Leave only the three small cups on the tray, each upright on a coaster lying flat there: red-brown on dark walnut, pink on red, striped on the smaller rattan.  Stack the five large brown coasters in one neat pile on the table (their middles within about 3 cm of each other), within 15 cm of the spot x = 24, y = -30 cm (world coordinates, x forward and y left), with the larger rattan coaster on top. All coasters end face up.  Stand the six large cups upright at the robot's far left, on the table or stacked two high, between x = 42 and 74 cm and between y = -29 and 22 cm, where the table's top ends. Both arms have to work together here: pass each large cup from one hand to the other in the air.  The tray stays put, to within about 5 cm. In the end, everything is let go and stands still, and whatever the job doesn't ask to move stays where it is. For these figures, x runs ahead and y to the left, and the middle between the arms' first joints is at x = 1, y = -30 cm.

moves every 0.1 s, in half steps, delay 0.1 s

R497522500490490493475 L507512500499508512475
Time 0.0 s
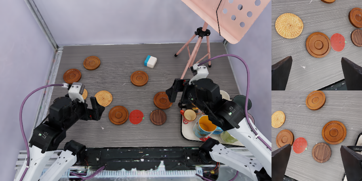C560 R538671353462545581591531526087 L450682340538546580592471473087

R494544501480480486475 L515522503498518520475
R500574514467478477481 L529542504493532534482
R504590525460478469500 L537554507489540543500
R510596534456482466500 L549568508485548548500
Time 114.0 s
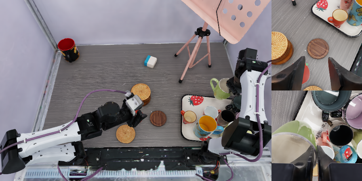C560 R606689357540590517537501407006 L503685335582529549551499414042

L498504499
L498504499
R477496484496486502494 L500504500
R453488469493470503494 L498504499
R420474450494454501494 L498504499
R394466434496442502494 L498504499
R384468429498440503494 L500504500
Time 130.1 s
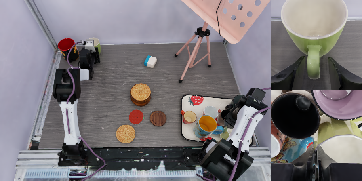C560 R602712327518597517567501425006 L426725453501524597600499499042

R503498500498500499494 L499468470503500500500
R502480497 L507468449503506500500
R502462494 L513456440503510500500
R501444488 L542444424506528502500
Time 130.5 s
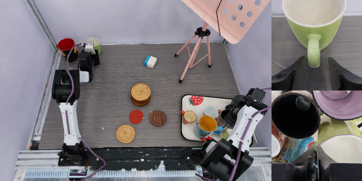C560 R602712327518597517567501425006 L426725448502524597600499499042

R500430486498500499494 L569444407507544505500
R493428475496500502494 L595456381503558507500
R484432467491500506494 L613462367500566507500
R478430465489500509494 L623472359497570508500
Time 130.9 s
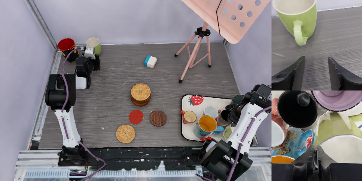C560 R603702325519597517566500425006 L435717431522521595597501478042

R476426465487500511494 L625480353494572505500
R481420474490500507494 L619486351491570506500
R487418481494500505494 L612494347487568505500
R495422489499498502494 L610498343484566506500
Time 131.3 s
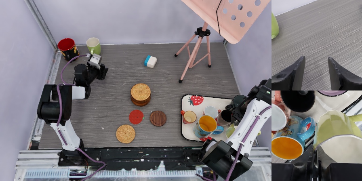C560 R601692323516598514566500425006 L450710414547519586587505451042

R501424496501498498494 L609502340481566506500
R504448501502500497494 L606506337481566506500
R505470506505500496494 L602506337478566507500
R502488501 L597508336478564507500
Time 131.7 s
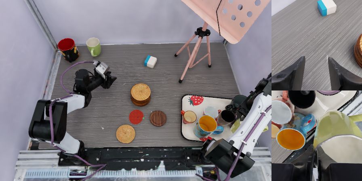C560 R602682324518597516566500425006 L465702394570518569568509428042

R500492500 L595506337479562509500
R500492500 L593506338479562509500
R500494500 L589506340479562512500
R500494500 L586506345481560513500
